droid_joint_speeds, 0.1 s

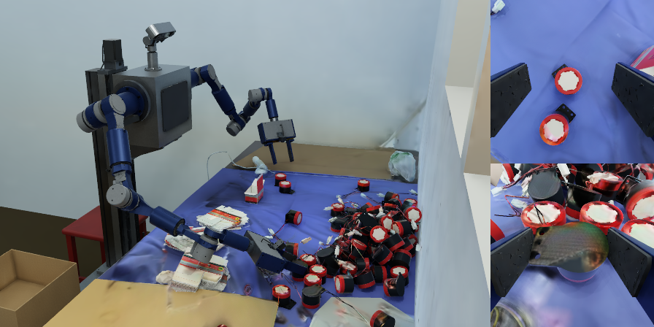R joints -61 58 72 -49 99 44 -81, 678 -367 46, 70 51 -49, 60 -80 2, 66. L joints -109 -63 120 -128 -38 95 -5, 450 282 145, 35 -36 -87, -71 -70 0, 75. Camera 982 -1680 868, -32 88 -34, 94 34 0

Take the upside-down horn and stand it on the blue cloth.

[-0.09, -0.27, -0.04, -0.50, -0.07, 0.02, 0.47, 0.29, 0.13, -0.04, -0.16, 0.00, -0.08, -0.25, 0.13, 0.13]
